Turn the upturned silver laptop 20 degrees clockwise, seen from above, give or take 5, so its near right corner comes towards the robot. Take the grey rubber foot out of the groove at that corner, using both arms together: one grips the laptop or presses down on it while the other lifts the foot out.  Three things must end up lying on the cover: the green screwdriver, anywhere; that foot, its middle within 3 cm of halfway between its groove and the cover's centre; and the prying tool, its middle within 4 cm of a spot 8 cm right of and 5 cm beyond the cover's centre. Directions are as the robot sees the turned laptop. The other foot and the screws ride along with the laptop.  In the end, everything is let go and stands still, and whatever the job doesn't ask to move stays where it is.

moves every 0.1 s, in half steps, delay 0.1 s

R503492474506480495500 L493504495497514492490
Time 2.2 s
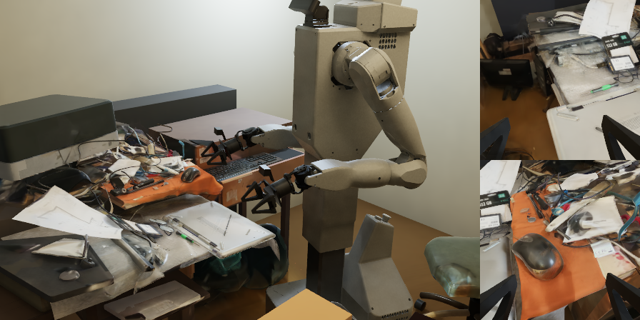C519 R461681758411535471469500595089e612672805 L502679642411534469467499594089e651671697

R503494472503480494500 L491504493495522488490
R500484462507472493500 L488502481491528485494
R500486478504482496500 L490500481491524487500
R503482451507464493500 L484504483490536483489
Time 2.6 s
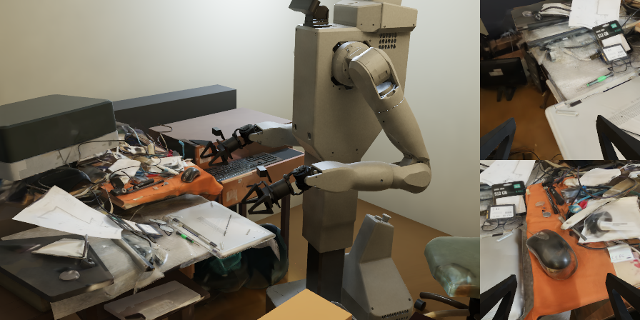C519 R462680751420542457453499588089e605673812 L500681641410541483483504598079e651671685

R504480437511452489500 L482508478488546477489
R504480415515436485493e355504600 L479512472485556469484e478470297
R494474414517434486493e321496602 L476510460481562466490e464452270
R493482410521430484493e294486594 L474510460480570462484e448432252
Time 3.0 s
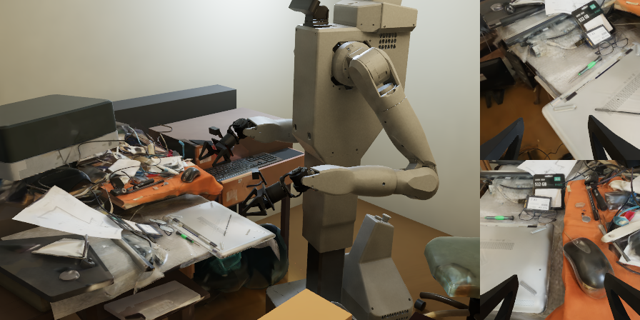C519 R463677739438550439429498571082e589673824 L497683639413550501506509599056e649669664

R493490406526424481500e267470587 L472514455478576458490e430410235
R487494407536424480495e236452572 L471516449477584454484e409388225
R481496405546422479500e208430554 L472518442475590448490e389368221
R478506400556418479500e172400540 L473516430473596444483e367352225
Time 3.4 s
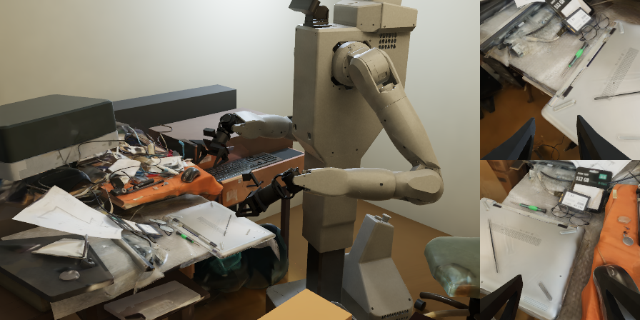C519 R463677727461560430412498547076e564671833 L493685638422560519532512594034e642664641

R472512394566410478500e125350532 L474516418470600441489e346342238
R465522391576402475495e087306506 L480512414469596445484e345350270
R464524415572414479495e113296511 L487510405469586447490e354360303
R452534414584404476500e093270469 L493510402469582449495e359370333
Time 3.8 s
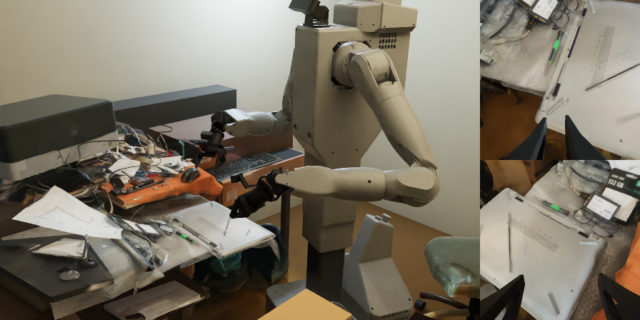C519 R464676714478566428404498528071e544667834 L489687639439570537560511579012e630655622

R450534437580414478500e130278471 L499508402471574451500e368382358
R437544432592404477500e113252425 L498516400471572453496e368398384
R426550425604392476500e102230376 L496522400472570455500e366412406
R416556418616382477494e099210322 L497538406476556462500e387434433
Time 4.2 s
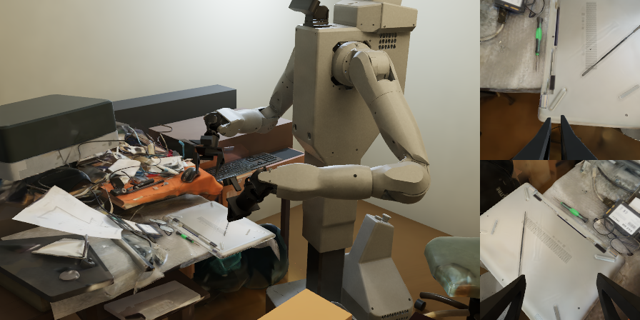C519 R466677704492571430401500511071e527662831 L487690636458579544578507562005e618648611

R403562409626370476494e101192263 L496552414479544470500e407456455
R390566404638360477494e112176204 L497548424484530475500e431468468
R376570399649348478500e132162142 L498538442489518485500e454480482
R364584403655342479500e162166099 L495514464493508495500e477490490
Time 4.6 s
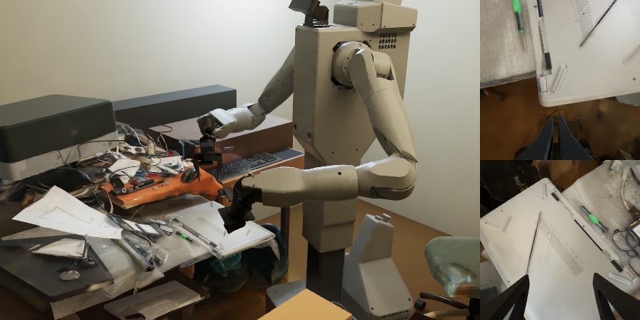C519 R469680695507576436400504494062e513656825 L487699627477587544589500546005e609644606

R354596406661336481500e198174051 L501502486
R346616422657344485500e232200058 L504498496
R338634441652354491500e267226064 L506500497
R328632462646364496500e295244084 L504498498
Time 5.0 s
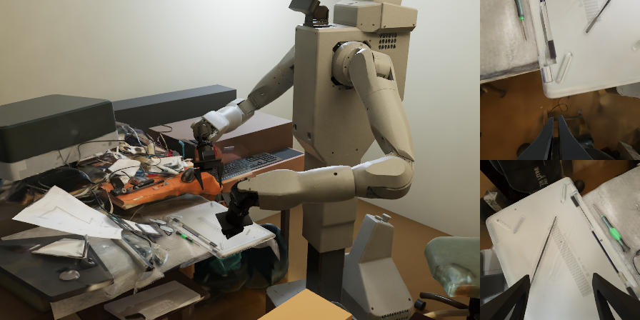C519 R472685685522580444403510476062e500649815 L486700626478587543589500546005e607643605

R321626479641374501500e321262105 L506500497
R319608495633384505500e346276131 L504500496
R316588512624396510500e369292161
R317564524614410513500e390310195
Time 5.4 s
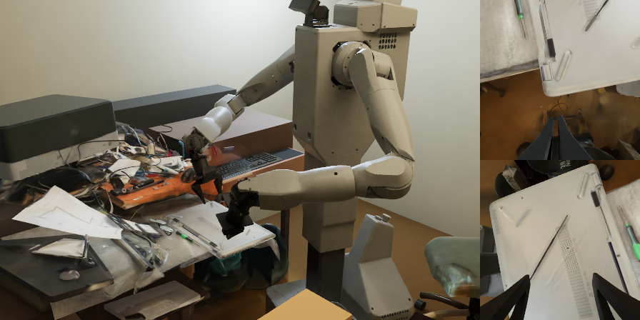C519 R472695678536586464412519457062e489640799 L487699625478588543589500546005e607643605

R322538533602422516500e412328233
R333512538588436518500e432348275
R349490537574452517500e448370318
R372474530556466517500e465396361
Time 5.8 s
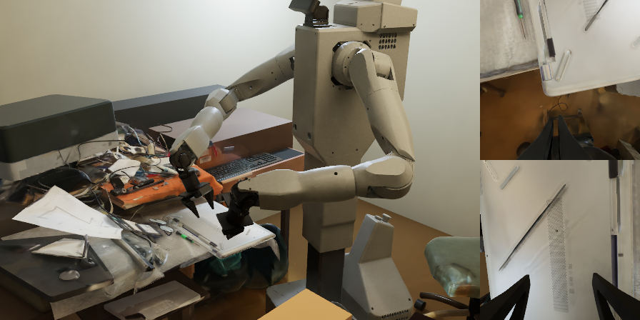C519 R462705680540592498424531444062e481629779 L487699625478588543589500545005e607643605

R403466519540478514500e476424402
R444466501519488508500e488454443
R485480487
R511498491
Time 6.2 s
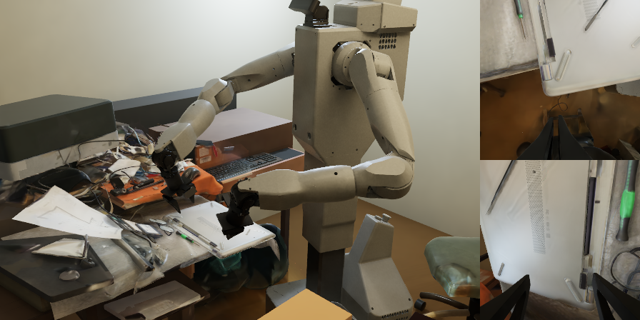C519 R448698681532593516427535442062e477619766 L487699625478588543589500545005e607643605

R512512501
R512510499
R508504497
hold
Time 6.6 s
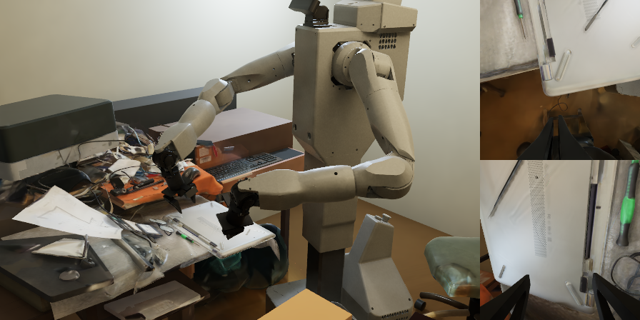C519 R449700682533593517427536442062e477619766 L487699625478588543589500545005e607643605

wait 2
R502522502 L502518502496500498500
R504542502 L502536504494500497500
R508558503 L505556508491498495500
R512560503 L505572514491498493500
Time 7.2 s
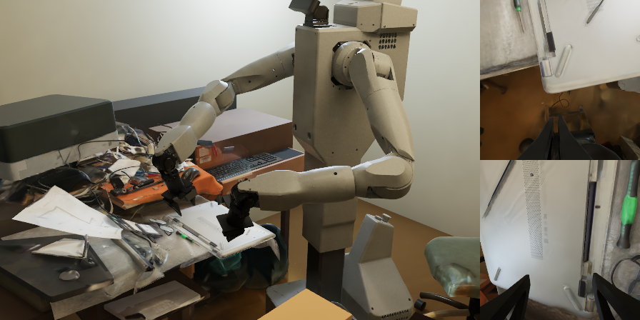C519 R449706683533593516427537442062e479621765 L487704625479590539589501545005e606644606

R510536499 L503548512496498496500
R506522497 L501538510496498498500
R500520500 L502540504494498497500
R500522500 L498538504
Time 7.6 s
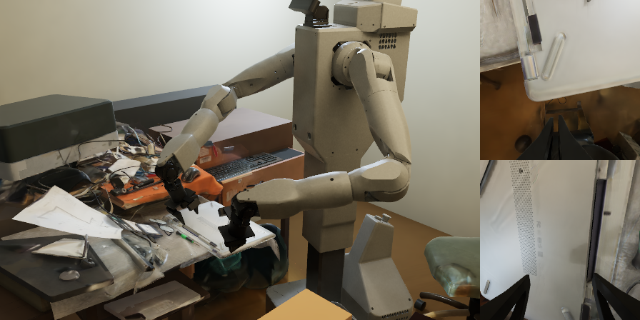C519 R451712683534592517428537442062e481625764 L489714626482592534589501545005e606646608

R504520502 L495530507
R510520503 L491524513
R511516505e511520507 L489518511
R513510509e508518515 L485508515
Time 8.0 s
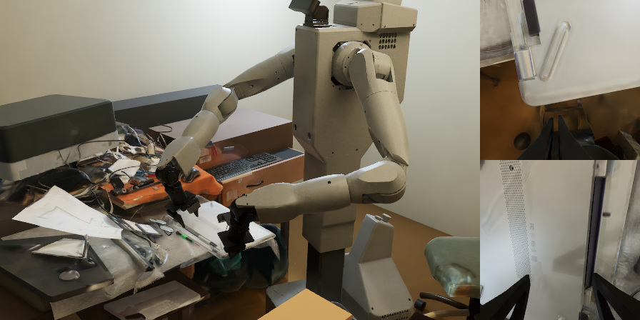C519 R451715684533593517427536442062e482627764 L488719627483593534589500546005e604648610

R519510512 L484502518
R518510518 L482494520
R516510519 L482492520
R518510522 L482492522
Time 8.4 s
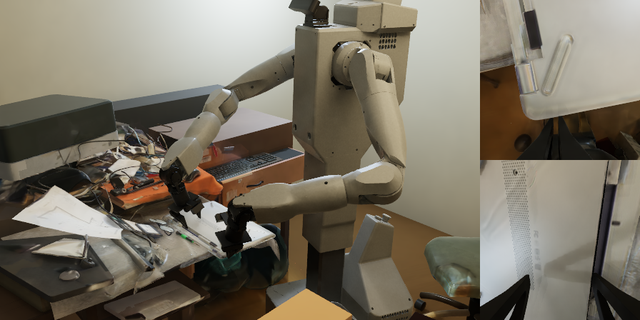C519 R454716684532594515427534441062e482628767 L487719629484593533589500545005e602649611

R523514528 L478490524
R523514534506502495500 L472492527
R524512540507502493500 L471492529502504504500
R526512544507500493500 L469492531505506506500
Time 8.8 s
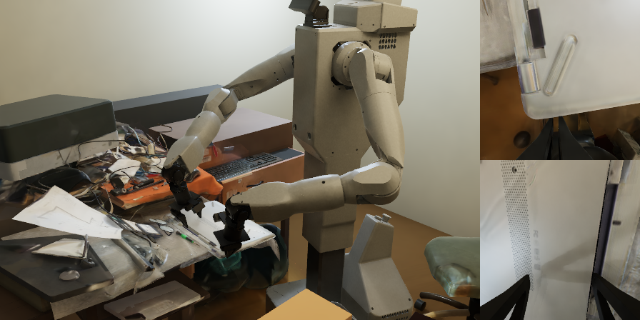C519 R454716686529595514426532441062e481629771 L485719630485594531589499546006e600650612

R526512544507500493500 L469494533505506506500
R526514544505500491500 L471496533504506504500
R528514542505500491500 L473496535504508504500
R530514541505500491500 L473496535504508504500
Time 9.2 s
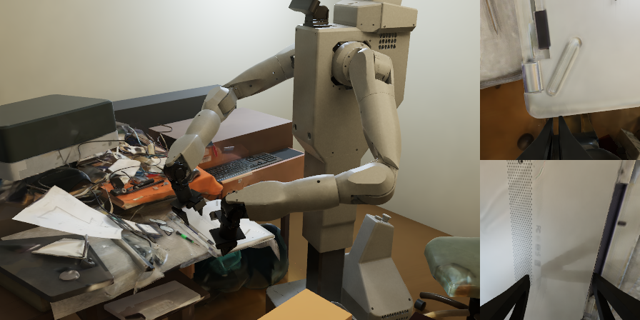C519 R455716691529595514426531441063e480629776 L482719632485594532591500542006e597650612

R530512543507500491500 L473498537504506504500
R532512541507500491500 L474498539504506504500
R534512541507500491500 L476498539504506504500
R534512539505500491500 L478500538504508504500
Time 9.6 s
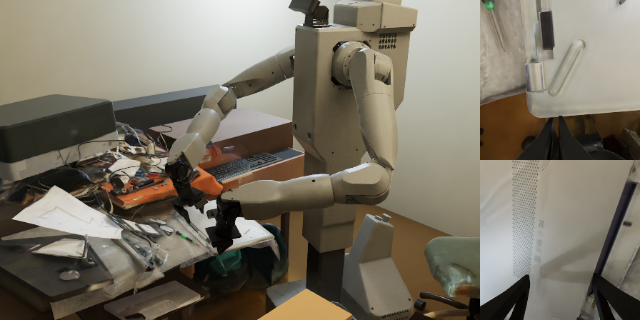C519 R456716695529595514425532441063e480629782 L478718634486594532592500540006e593651613

R536512539505500491500 L478500540504508502500
R538512541507500489500 L476500542504508502500
R538512543507500489500 L474500545504506504500
R500500500500500500500 L500500500500500500500
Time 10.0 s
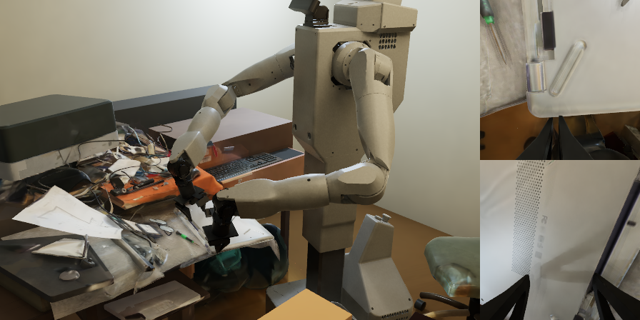C519 R457716698528595513425530441063e480628786 L477718636489594532593499536006e591651614

R500500500 L500500500
R504502502
R502502502
hold
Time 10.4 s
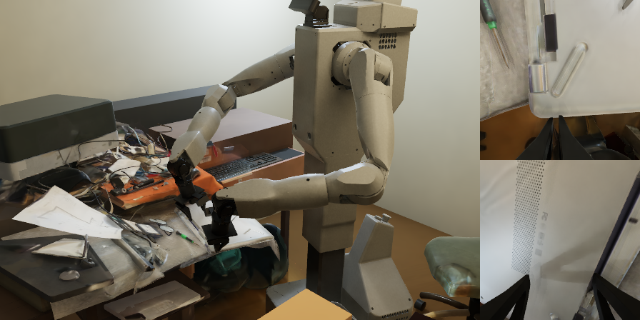C519 R457716699529595514425531442062e480629786 L477718636489594532593499536006e591651615

L500502504
R506504503504500496500 L499510506504502504500
R509506505507498489500 L497518508509502507500
R519506506507498489500 L493510515507502505500
R525510510503500494500 L490504523
R531512511 L487500531
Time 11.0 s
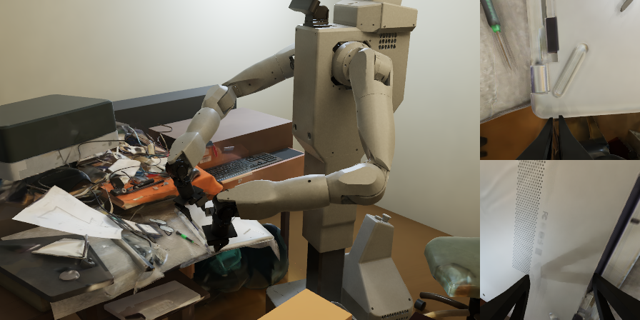C519 R457716699530594516426534442062e480629785 L476718636487593535594500535006e591651615

R538514514 L485498536
R540512520503498494500 L483502536
R543512528505498491500 L480502540503506506500
R545512534507500487500 L476502544505508506500
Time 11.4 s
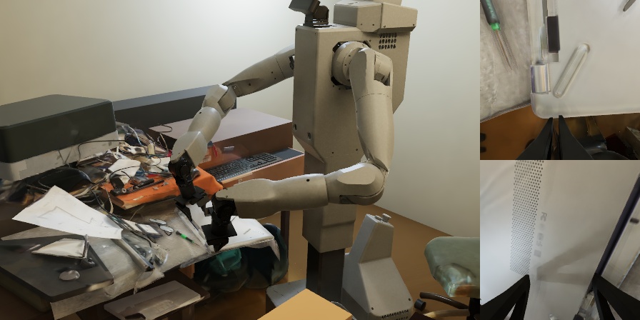C519 R457717699526596513424529441063e480629788 L476718636488594533593499536006e590652615

R548512538507500485500 L475502549507508505500
R548510538507500485500 L475502551507506505500
R500500500500500500500 L500500500500500500500
R500500500 L500500500500500500500
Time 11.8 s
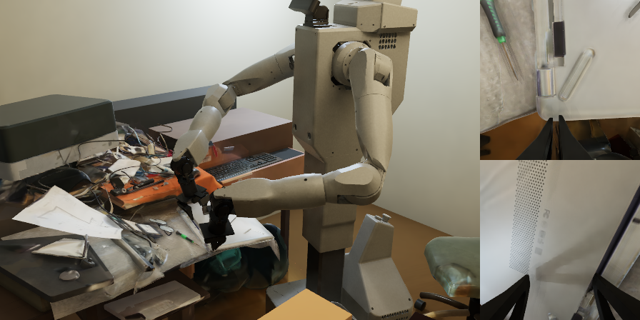C519 R458716702527596512424529441063e480629791 L473717639487593534594501533006e588652616

R504502502 L506504499
L504506500
L502504498
L502504498
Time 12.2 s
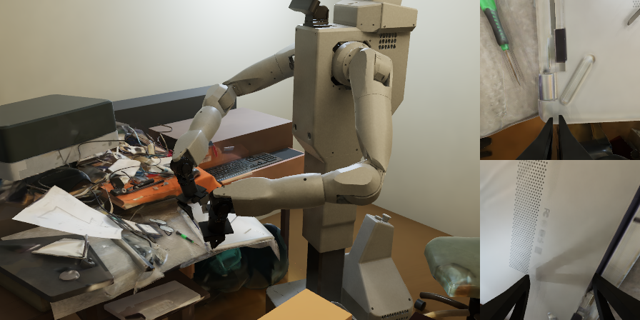C519 R458717702527595513424529441062e480629791 L473717639487593534594501534006e588652616

R496488498500504498500 L507494487502502500500
R488474497500508498500 L510484479504504500500
R490444497502516496500 L508456481506508501500
R494420497503522494500 L504430483506510503500
R494398497501526492500 L499406490509514505500
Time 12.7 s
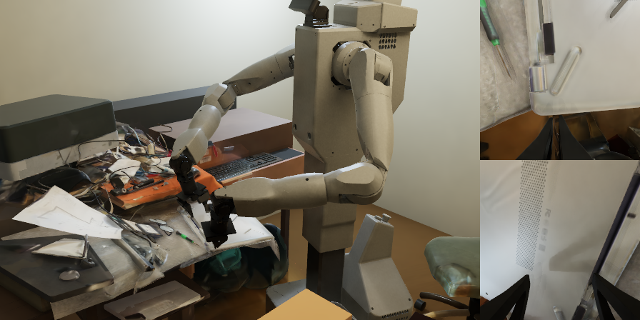C519 R460709702533594512421534449063e478626792 L477712638490592539596498528006e589650613

R483396496500526496500 L493392495511514505500
R486432503502522496500 L493418493509512505500
R486468503502518498500 L493448493507512505500
R494512503502510500500e494490501 L498496496502506502500
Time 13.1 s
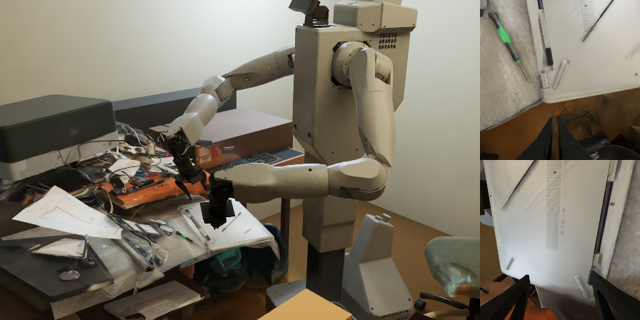C519 R457694701536593507415536462063e476622795 L475694637490588546598501519006e589646610

R500542502e499500494 L502530500
R496536500 L504538500
R495516492 L502528504e500498498
R495504494 L498512502e499494494
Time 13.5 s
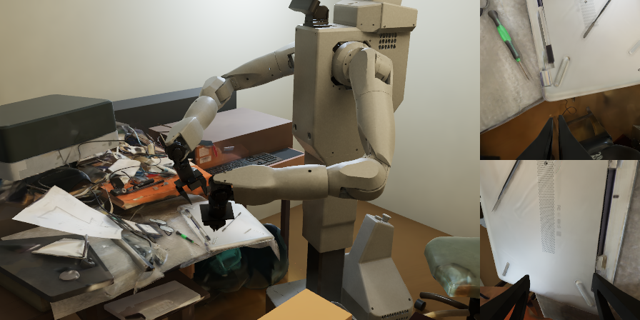C519 R459702703537592508414538465063e476622795 L476700637491588546598500519006e589646609

R493498495
R493496495 L495490490
R494496497 L495490490
R493496495 L497496494
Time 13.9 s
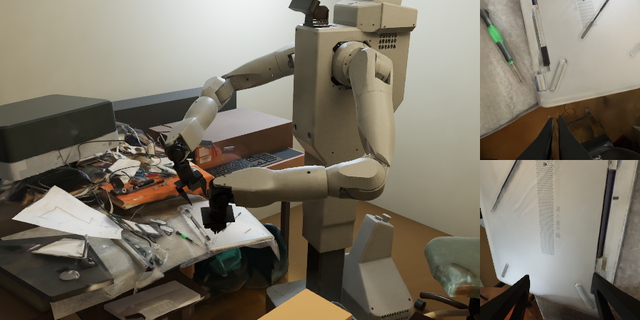C519 R458702703537592508414538465063e476622795 L476701638492588546598499518006e589646609

R493496495
R496498496
hold
hold
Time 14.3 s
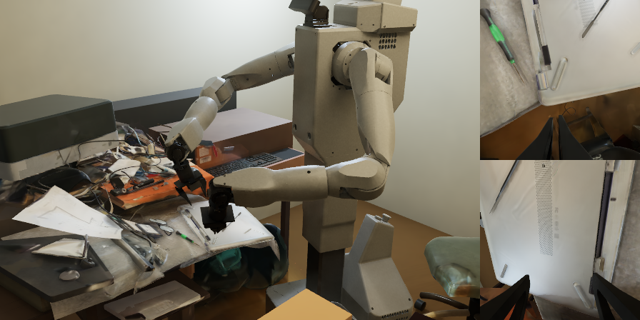C519 R458702702537593508414537464063e476623794 L476701637492588546598500518006e589645609

hold
R497518494 L502516498498500500500
R495536488 L503532494494500501500
R496544484 L507554493492498499500
R505548485 L509568491490498497500
R507540487 L514570497489498495500
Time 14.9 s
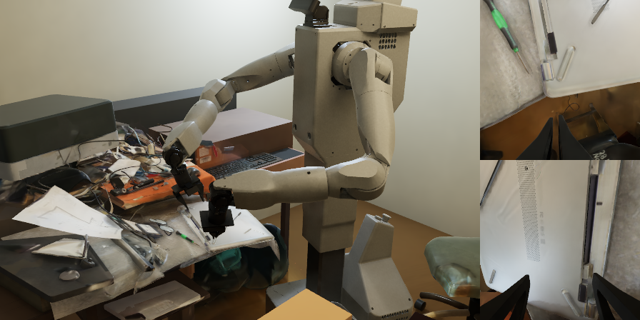C519 R456708699536593507414536464063e478625790 L476707633490591541598502520006e589646610

R503530492 L510558503492500497500
R504522498 L505538506
R504520502 L501530510
R511520505 L497524512
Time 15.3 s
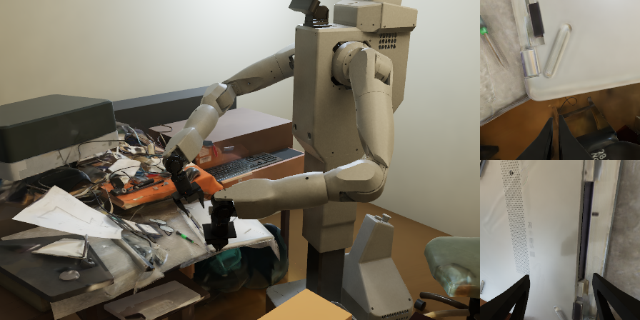C519 R456713698536593507414536464063e479628788 L477717634492592537598501520006e589648612

R513518505 L497522514
R519514508 L496512520
R521510510 L494506525
R523508512 L492500525
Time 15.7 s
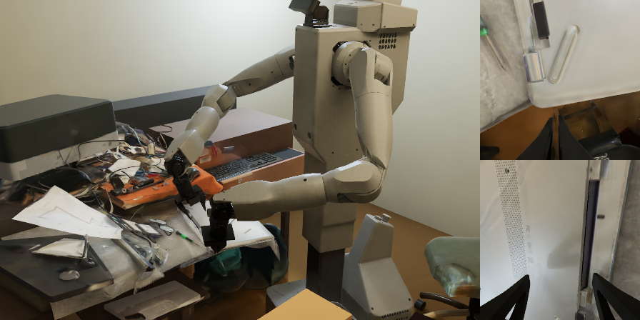C519 R459715698537593507414536464063e480629788 L476718636491592537598501520006e588649613

R519510514 L493496527
R518512516 L493494527
R522514516 L493492527
R524512522 L489494529
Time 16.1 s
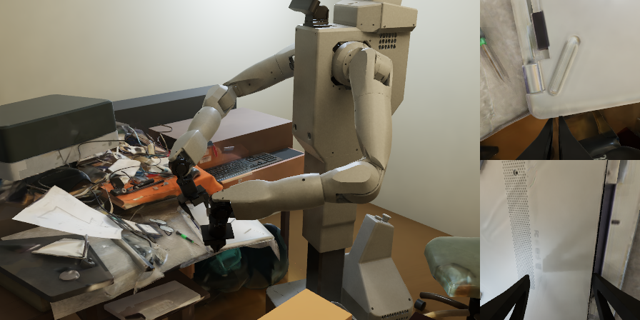C519 R460716699534594506413533463063e480630791 L476719637492593536598500521006e587650614

R527510528 L485494532504504500500
R529510533503500492500 L481494536504506502500
R532510539505502489500 L478494540504508504500
R534512539505502489500 L478496542504508504500
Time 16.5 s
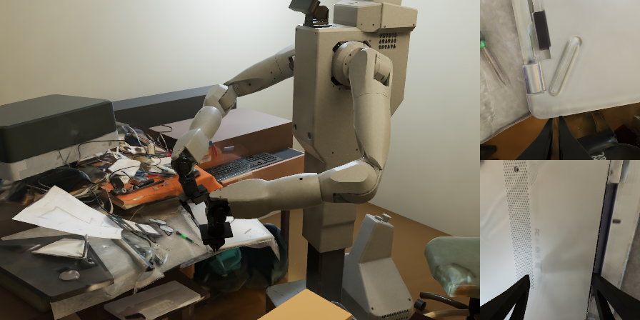C519 R461715701532595504413532463063e480630794 L475718638494594535598499519006e585650615

R536512537505500491500 L478496542504506504500
R531512529505500491500 L484496538504504504500
R528512521505500491500 L487496533506504503500
R503504508505500491500 L499506506506502503500
